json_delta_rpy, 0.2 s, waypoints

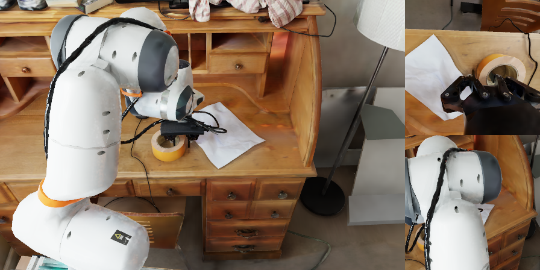R 530 -99 28, -1 1 -100, -12 99 1, 44. Camera -277 -248 957, 68 6 -73, 9 -100 0

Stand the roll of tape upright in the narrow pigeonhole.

{"arm": {"position": {"x": 4.1, "y": -1.5, "z": -1.4}, "rotation": {"roll": -0.5, "pitch": -0.6, "yaw": -0.5}, "grip": 0.04}}
